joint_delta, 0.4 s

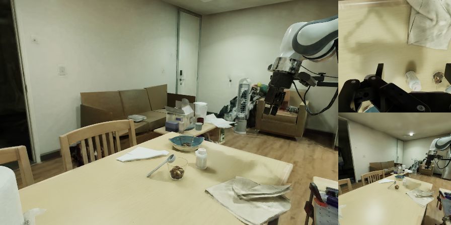R joints -7 -45 -19 -158 0 120 -9, 325 -113 275, 17 17 -97, 17 97 20, 88. Camera 235 757 458, 53 -82 -22, -84 -55 2

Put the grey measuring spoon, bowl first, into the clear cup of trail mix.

R561593525547515532509500
